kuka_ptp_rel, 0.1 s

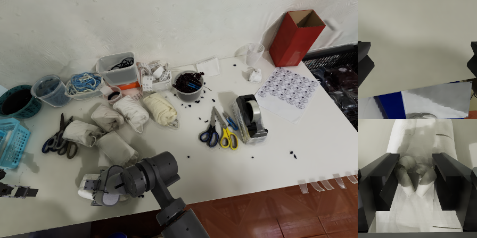R joints -30 112 48 -32 59 67 -59, 444 189 75, -1 65 -76, 100 4 1, 30. L joints -130 -62 124 -114 -53 125 -53, 408 427 109, 1 0 -100, 2 -100 0, 78. Camera 415 -149 651, 47 12 -87, 9 -99 -9

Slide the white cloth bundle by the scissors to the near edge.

R: PTP_REL {A1 -0.07, A2 -0.04, A3 -0.10, A4 -0.25, A5 -0.01, A6 0.05, A7 0.26}
R: GRIP(45.0)
L: PTP_REL {A1 -0.41, A2 0.16, A3 -0.13, A4 -0.69, A5 -0.18, A6 0.18, A7 0.23}
